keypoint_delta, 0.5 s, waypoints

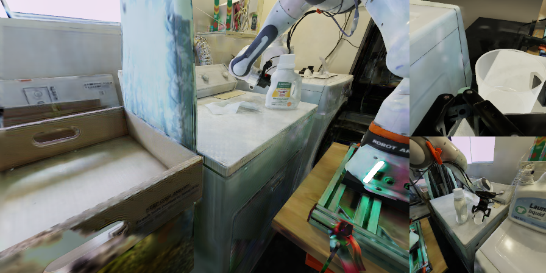R 447 195 896, 87 34 -35, -37 1 -93, 63. Camera 247, 0 46 89, 100 1 0

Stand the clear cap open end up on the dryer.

R498517496485498452512497529
